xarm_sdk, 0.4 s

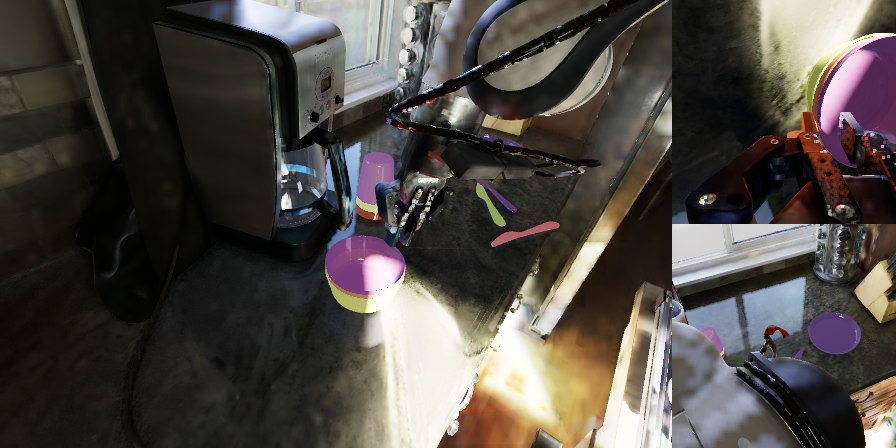R 461 146 87, 8 23 -97, 34 91 25, 24. Camera 264 531 430, 51 -61 -61, -76 -65 2
arm.set_servo_cartesian([461.1, 146.3, 86.6, 165.6, -0.3, 159.4])
arm.set_gripper_position(233)

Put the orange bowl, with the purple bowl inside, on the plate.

arm.set_servo_cartesian([460.1, 148.8, 63.3, 165.8, -0.3, 160.1])
arm.set_gripper_position(236)
